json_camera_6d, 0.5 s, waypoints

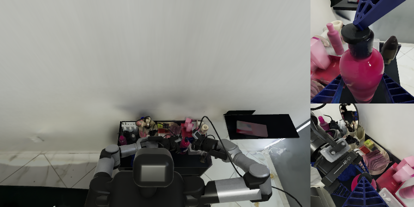R 221 241 1235, -65 -11 75, 62 -66 43, 0. L 218 295 1321, 90 5 43, 22 81 -54, 67. Camera 1412, 1 -56 -83
{"right": {"position": [0.221, 0.241, 1.235], "rotation": [-0.445, -0.745, -0.497, 0.616, -0.657, 0.434], "gripper": 0.000}, "left": {"position": [0.218, 0.295, 1.321], "rotation": [0.378, -0.581, -0.720, 0.217, 0.812, -0.542], "gripper": 0.067}}

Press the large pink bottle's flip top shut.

{"right": {"position": [0.221, 0.241, 1.233], "rotation": [-0.445, -0.748, -0.493, 0.616, -0.655, 0.437], "gripper": 0.000}, "left": {"position": [0.219, 0.295, 1.321], "rotation": [0.378, -0.581, -0.721, 0.215, 0.813, -0.541], "gripper": 0.092}}
